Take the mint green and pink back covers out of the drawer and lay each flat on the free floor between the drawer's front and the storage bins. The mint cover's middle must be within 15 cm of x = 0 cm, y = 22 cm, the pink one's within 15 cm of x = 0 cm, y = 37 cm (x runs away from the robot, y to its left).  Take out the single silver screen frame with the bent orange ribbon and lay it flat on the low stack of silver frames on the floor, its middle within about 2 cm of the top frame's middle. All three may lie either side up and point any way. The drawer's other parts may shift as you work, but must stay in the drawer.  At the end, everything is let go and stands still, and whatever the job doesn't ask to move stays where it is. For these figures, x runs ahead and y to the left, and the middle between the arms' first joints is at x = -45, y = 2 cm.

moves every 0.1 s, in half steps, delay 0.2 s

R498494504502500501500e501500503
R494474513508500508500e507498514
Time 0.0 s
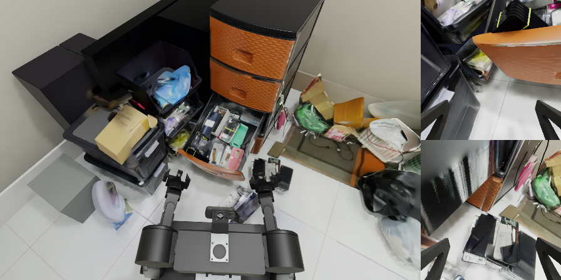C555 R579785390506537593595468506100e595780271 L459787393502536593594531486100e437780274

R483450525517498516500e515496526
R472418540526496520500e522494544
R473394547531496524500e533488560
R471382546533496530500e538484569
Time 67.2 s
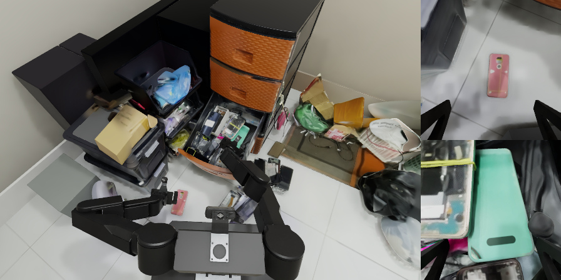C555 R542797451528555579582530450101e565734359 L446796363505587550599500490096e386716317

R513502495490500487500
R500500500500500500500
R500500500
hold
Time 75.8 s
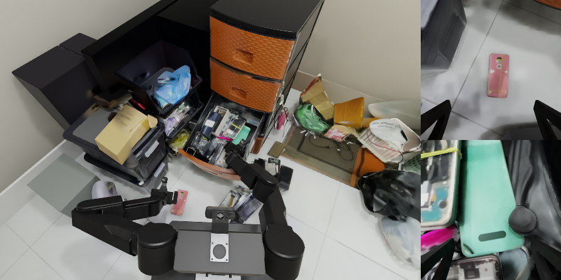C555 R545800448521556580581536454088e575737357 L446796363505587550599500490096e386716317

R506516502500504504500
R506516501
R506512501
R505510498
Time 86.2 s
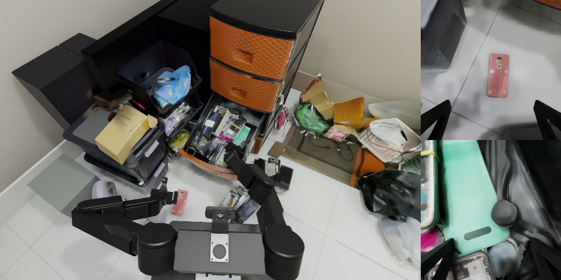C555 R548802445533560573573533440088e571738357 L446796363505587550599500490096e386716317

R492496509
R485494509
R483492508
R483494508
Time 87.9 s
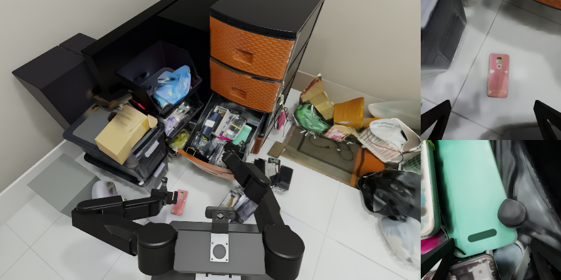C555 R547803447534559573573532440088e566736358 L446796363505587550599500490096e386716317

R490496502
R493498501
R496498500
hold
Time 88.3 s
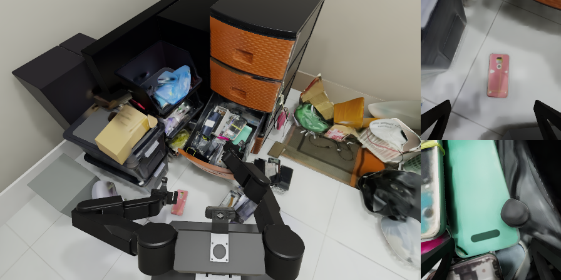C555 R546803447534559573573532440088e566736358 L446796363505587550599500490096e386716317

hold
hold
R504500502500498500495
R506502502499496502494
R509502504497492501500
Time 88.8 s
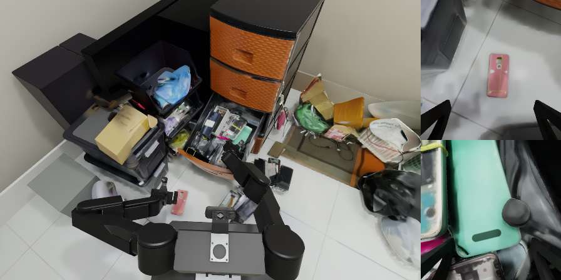C555 R546803447533559573574532441086e566736358 L446796363505587550599500490096e386716317

R511504505497490501500
R509504504498490499500
R510504502498492499500
R510502502498494499500
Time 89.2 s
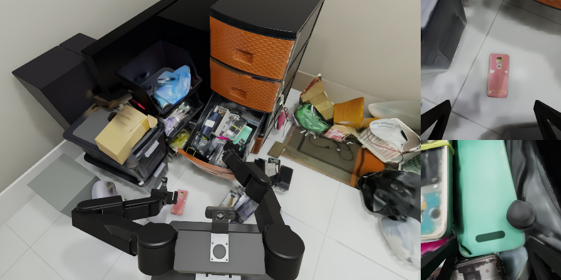C555 R546803448529560574577531444080e567735358 L446796363505587550599500490096e386716317

R510502502
R508502501
R508502501
R510502502
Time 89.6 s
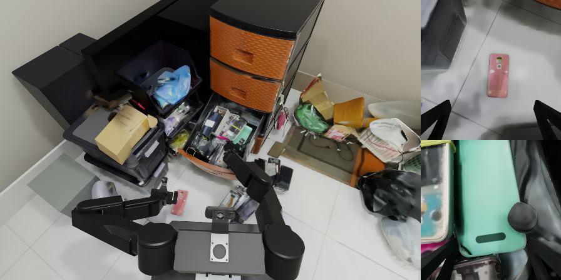C555 R546803448527561574579530446080e568735359 L446796363505587550599500490096e386716317

R511502500
R513502501
R510502502
R508502501
R511502500
R513502501
R510502502
R508502501
R513502501
R513502501
R510502502
R508502501
R513502501
R508502501
R504502502498500499500
R501502503499502497500
R497502503499504497500
R497502503
hold
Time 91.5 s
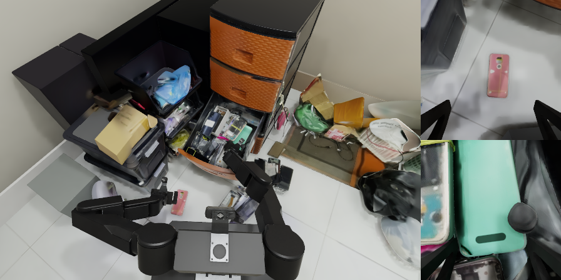C555 R546803448529561573579528445079e567735359 L446796363505587550599500490096e386716317

R501500498e507502499
hold
R500500500500500500500
hold
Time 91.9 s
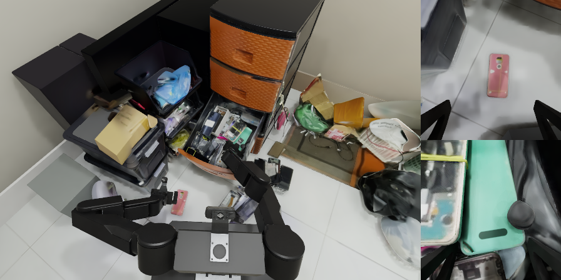C555 R546802447531561573579527444081e566734359 L446796363505587550599500490096e386716317

R503504497
hold
R502504501501494503500
R506506502505488504500
R503504503507488505500
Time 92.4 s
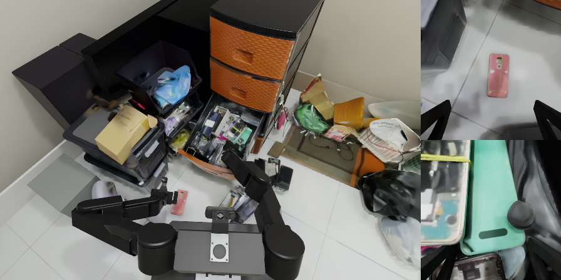C555 R546802447530561573579526445081e567735359 L446796363505587550599500490096e386716317

R501502503508492506500
R499504502506496507500
R495502502506494507500
R495500502505496504500
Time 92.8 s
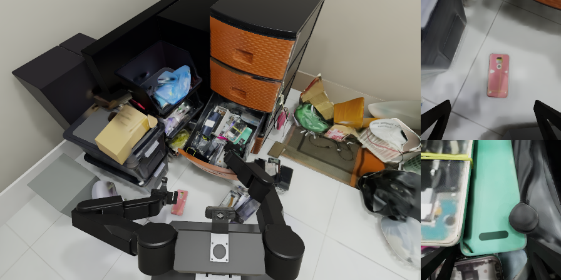C555 R546803448524559577581531450080e570736358 L446796363505587550599500490096e386716317

R492498503505496504500
R487496505503496503500
R484494506503494503500
R481494505503494503500
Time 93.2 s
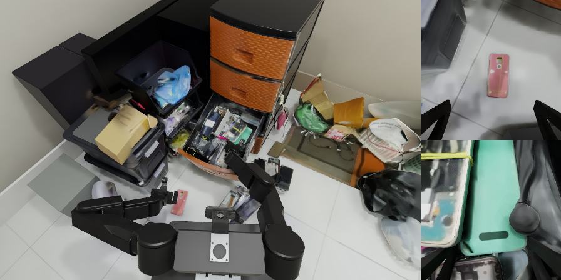C555 R546803448523558578582532452080e571736358 L446796363505587550599500490096e386716317

R478492506503494503500
R479488504499498497500
R480484502493500491500
R475484502496498494500
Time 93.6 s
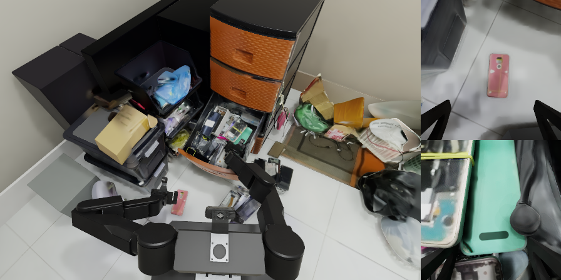C555 R546803448524559578582531452079e571736358 L446796363505587550599500490096e386716317

R476488505
R478490506503496503500
R478490506503496503500
R478490506503496503500
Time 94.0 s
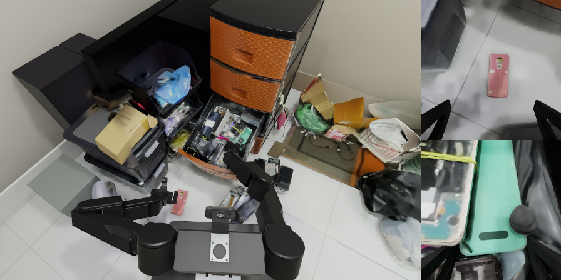C555 R546802448528560575582525449081e568735359 L446796363505587550599500490096e386716317

R478490506503496503500
R478490506503496503500
R478490506503496503500
R478490506503496503500
R478490506503496503500
R478490506503496503500
R478490506503496503500
R478490506503496503500
R486494503502498501500
R491496500
R496498500500500500500
R501502498
R503502499
R503502497
R503504497
R504504495499500502506
R506504496501502503506
R505504498504500506505
R503504499504500511500
R498506499505498513500
R502506501504498511500
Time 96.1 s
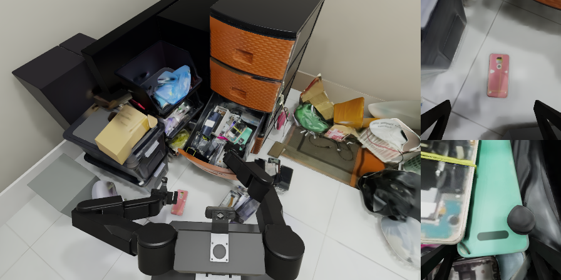C555 R547802448527560576582526450085e569735358 L446796363505587550599500490096e386716317

R503504499505498509500
R503504499505500509500
R501504498503500508500
R501504498499500506500
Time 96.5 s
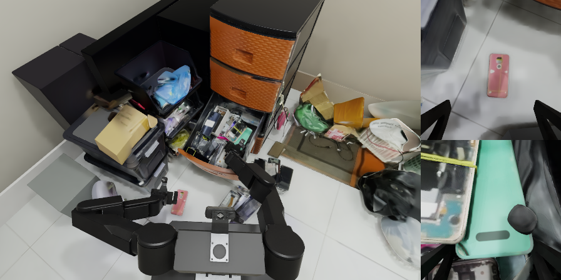C555 R547803448523558578582532452086e572736358 L446796363505587550599500490096e386716317

R503502499
hold
hold
R503502499
R503502499
R503502497
R503502497
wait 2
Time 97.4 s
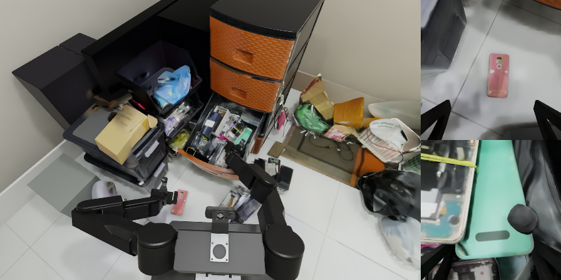C555 R547803448522558578582533452086e572737357 L446796363505587550599500490096e386716317

hold
hold
hold
hold
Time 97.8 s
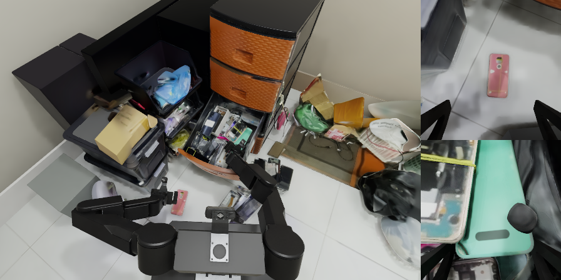C555 R546803448521559578581534452086e573737357 L446796363505587550599500490096e386716317

hold
R500500500498498495500
R502496501496496489500
R506492502494496484500
R506494502495496482500
R504496502497498488474
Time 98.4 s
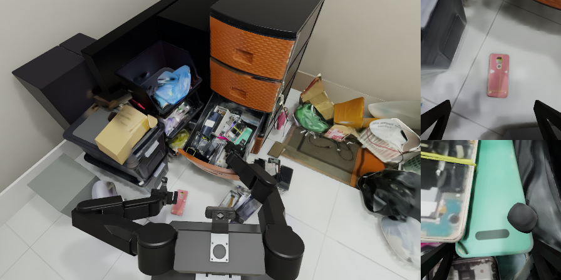C555 R547803448522560577583530453087e573736357 L446796363505587550599500490096e386716317

R504498502499500493474
R506500502501500494483
R506500502501500494483
R506500501498500495483
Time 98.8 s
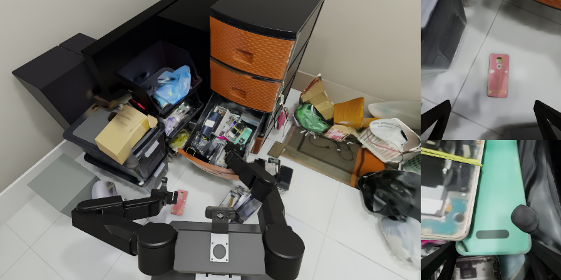C555 R546802448523560577584527454078e572735358 L446796363505587550599500490096e386716317

R504500502
R504500502
R504500502
R504500500
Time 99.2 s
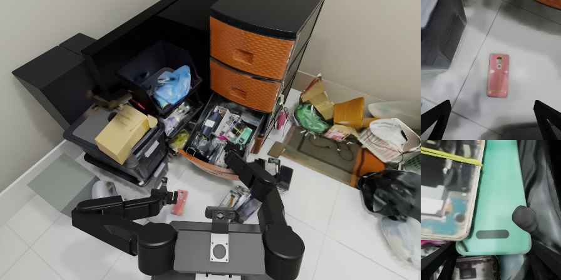C555 R546802448524560576585526454078e572735358 L446796363505587550599500490096e386716317

R504500500
R504500502
R504500502
R506500501
R506500501
R506500501
R504500500
R506500501
R504500502
R506496496497504492490
R508492491493506486490
R505488485489508484490
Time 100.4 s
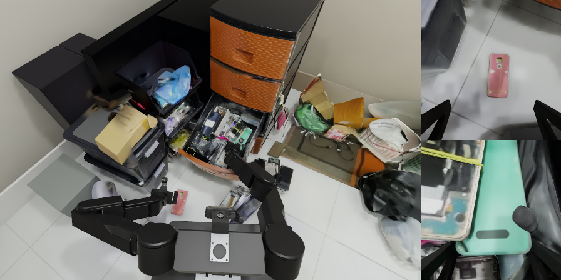C555 R547802447526560576585523452078e570734359 L446796363505587550599500490096e386716317

R495484481487508484490
R486482477487508490490
R481482472485510494490
R475484467487506499490
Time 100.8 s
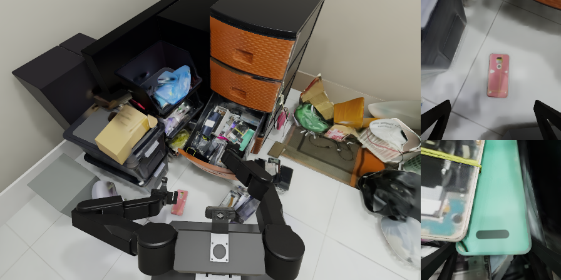C555 R549800443537563568583510445078e567732360 L446796363505587550599500490096e386716317

R464482467492502503490
R461484465497498507490
R468492464498498510490
R478504466495500511490
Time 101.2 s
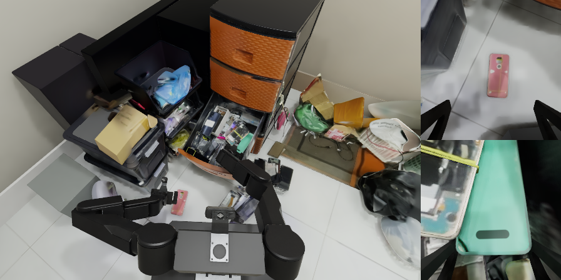C555 R544797435543567561580502441078e566732360 L446796363505587550599500490096e386716317

R493510471497500507490
R498504480
R497502481500498504490
R497502481
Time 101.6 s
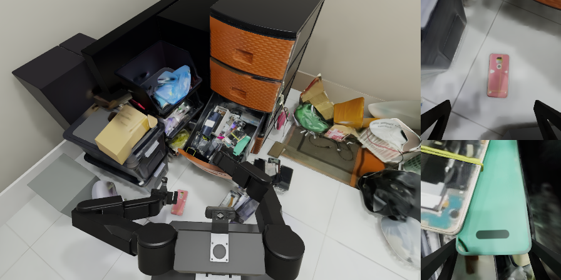C555 R539797431540569560581504442078e567735359 L446796363505587550599500490096e386716317

R504502486
R503496488502498505490
R502490486506498502490
R503494488
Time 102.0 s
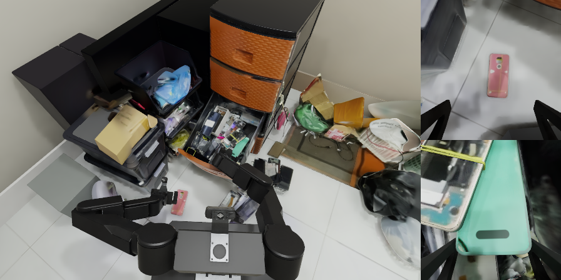C555 R537796428538569562582505443078e569737358 L446796363505587550599500490096e386716317

R503502493
R510500498
R512500498
R511500500
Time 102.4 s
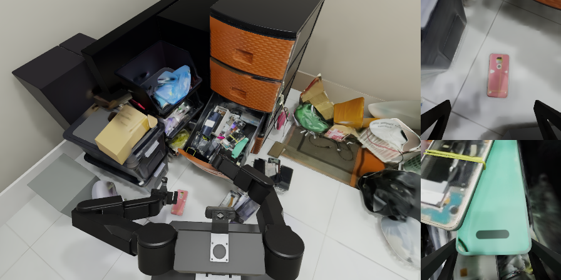C555 R536796426537568563583506444078e570738357 L446796363505587550599500490096e386716317

R513502499
R512502498
R507502499
hold
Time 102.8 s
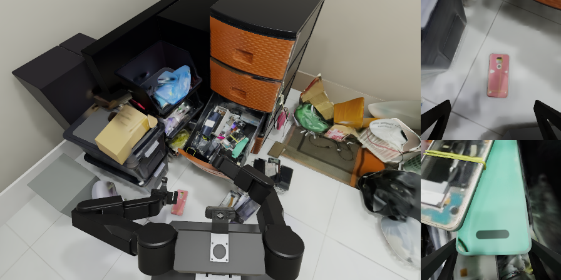C555 R537796426537568563583507444078e571738357 L446796363505587550599500490096e386716317

hold
hold
R499492508499494497490
R498484514496488494490
R502466529496480489490
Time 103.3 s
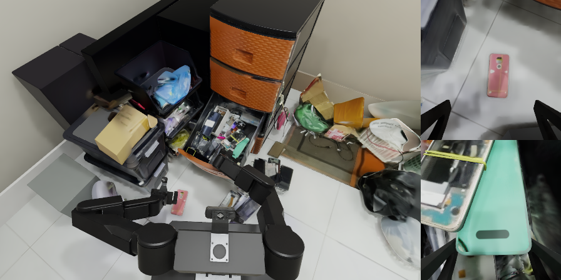C555 R537796426536569562583507444078e572736357 L446796363505587550599500490096e386716317

R503448543498474490490
R502434551496470485490
R500436550490470483490
R500438550490472478490
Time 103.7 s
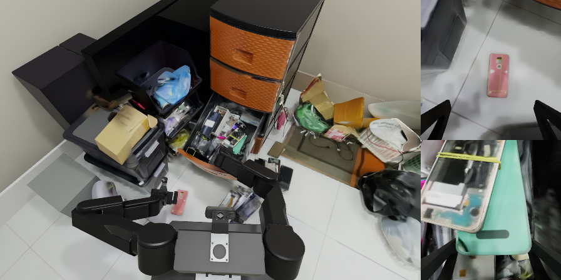C555 R537791431530572562591499458078e572725362 L446796363505587550599500490096e386716317

R502442546491474476490
R504452530489486471490
R498456514486494468490
R493462501485502469490
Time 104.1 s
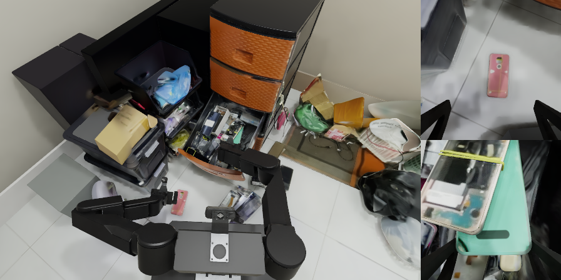C555 R539784437528576559595485474078e569710367 L446796363505587550599500490096e386716317

R499466493485506469490
R503478484484514476490
R502482481486518481490
R499486482491520492490e461504494
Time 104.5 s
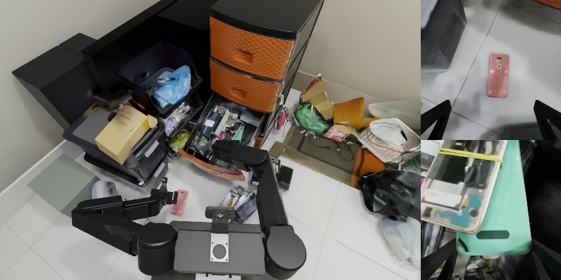C555 R540780434544577546590463476078e556701368 L446796363505587550599500490096e386716317

R501484487496520498490e484508497
R500498485495520507490
R497508481496516505490
R496506485498512506490
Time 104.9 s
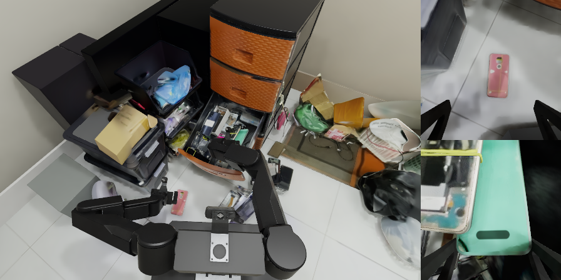C555 R542778429554578532583456466078e550701367 L446796363505587550599500490096e386716317

R489506484497510507490
R491504485498508506490
R494506484498508506490
R496506485498508506490e511512500
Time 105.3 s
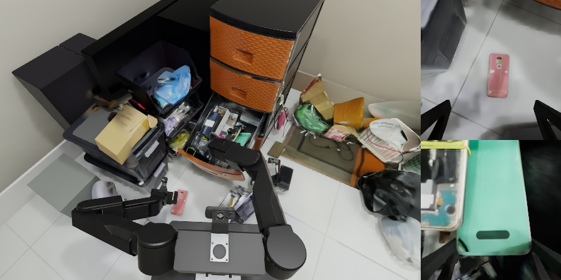C555 R542779427554580527582458460078e550702367 L446796363505587550599500490096e386716317

R496506489e511512500
R501508494
R503502497
hold
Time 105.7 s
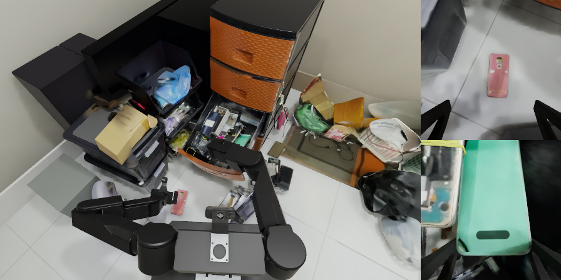C555 R541780425553581525581460458078e551703367 L446796363505587550599500490096e386716317

hold
hold
hold
hold
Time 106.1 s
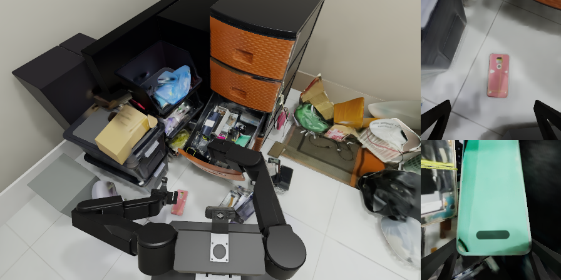C555 R541780425553581525581460458078e554703367 L446796363505587550599500490096e386716317

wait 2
R495472507504488511490
R490444513508476521490
R487424516510470526490
R480422515513468525490
R467438505511466524490
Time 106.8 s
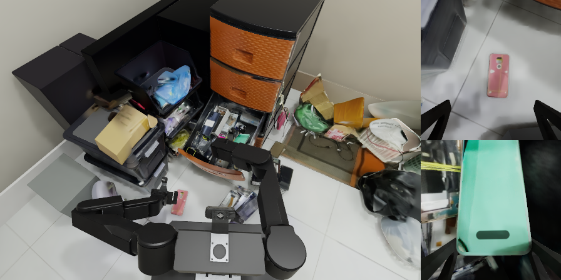C555 R542773427541585533589471465078e564699368 L446796363505587550599500490096e386716317

R468448499511466524490
R473452501513468525490
R475454502513468525490
R476468500514470523490
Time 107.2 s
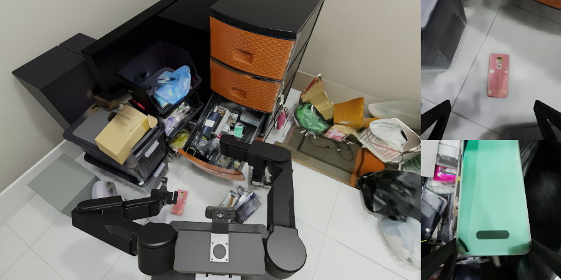C555 R536763428516587546598490486078e581695367 L446796363505587550599500490096e386716317

R474478500515470522490
R472496484512470523490e555516483
R476512465510470522490
R475516441508472521490
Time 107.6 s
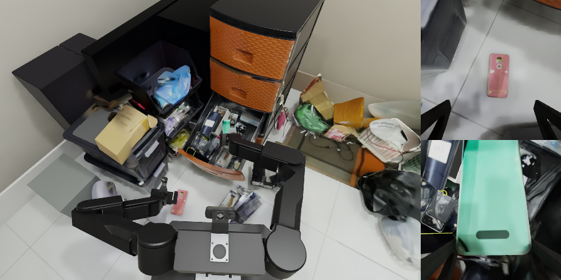C555 R531757429490582557599507507078e595696363 L446796363505587550599500490096e386716317

R470516428508472521490
R472514438504478515490
R476512439506482511490
R473506436509482515490
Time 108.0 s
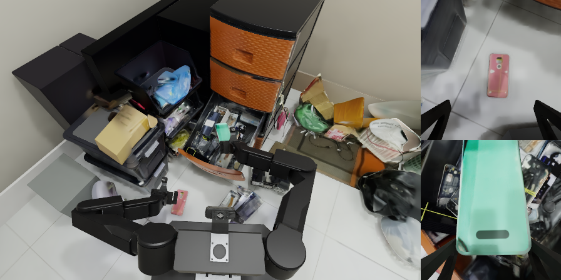C555 R527760418469576557595520524078e605702359 L446796363505587550599500490096e386716317

R472514420506478516490
R473520416507478514490
R472518418507480514490
R472518418505480513490
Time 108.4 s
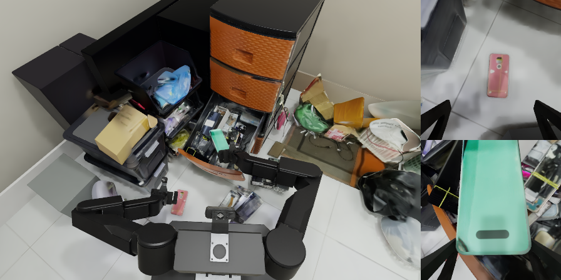C555 R523761406455568558589527537078e612708355 L446796363505587550599500490096e386716317

R480516441503486508490
R482518442503486508490
R477520433507482509490
R476534415505480509490
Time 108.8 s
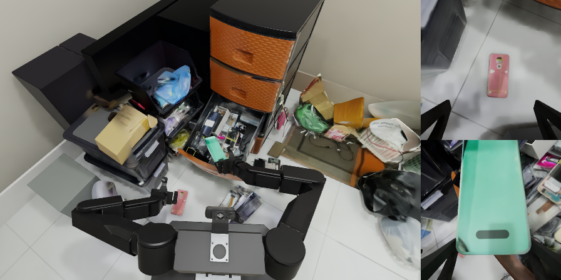C555 R518761396444560557582532548078e616713351 L446796363505587550599500490096e386716317

R482530436502486505490
R478528440502484505490
R474528441508480508490
R470542424505476509490
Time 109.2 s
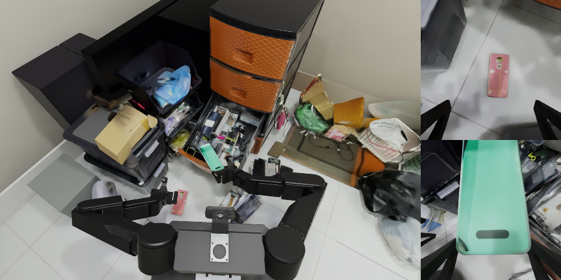C555 R515765385435555553575534556078e617718349 L446796363505587550599500490096e386716317

R483538445500486504490
R483544460501488503490
R470550463507482503490
R466576457506480502490
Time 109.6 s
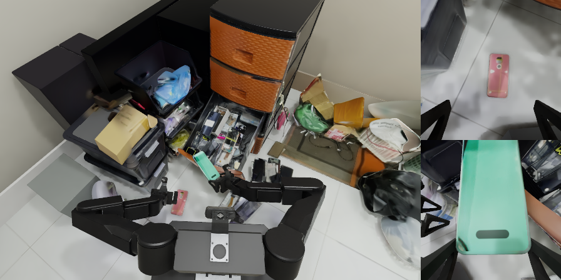C555 R509768374424546547564535569078e617723347 L446796363505587550599500490096e386716317

R475562472502488501490
R476562481499492497490
R473566486503490499490
R471586481501490498490
